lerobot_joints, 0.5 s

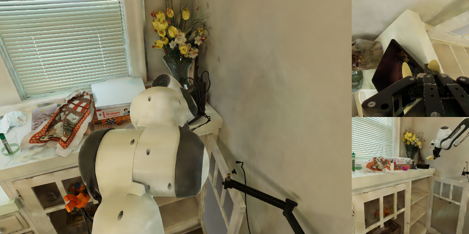R joints -34 16 -11 -105 -36 158 -56, 540 -550 135, 27 -62 -74, -58 50 -64, 4. Camera -123 -2 718, 67 -46 -58, -57 -82 0
{"j1.pos": -33.9, "j2.pos": 15.8, "j3.pos": -11.2, "j4.pos": -105.2, "j5.pos": -36.4, "j6.pos": 158.3, "j7.pos": -55.8, "grip.pos": 4}

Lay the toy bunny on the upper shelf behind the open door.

{"j1.pos": -35.6, "j2.pos": 12.2, "j3.pos": -11.4, "j4.pos": -118.7, "j5.pos": -37.9, "j6.pos": 169.1, "j7.pos": -56.5, "grip.pos": 0}
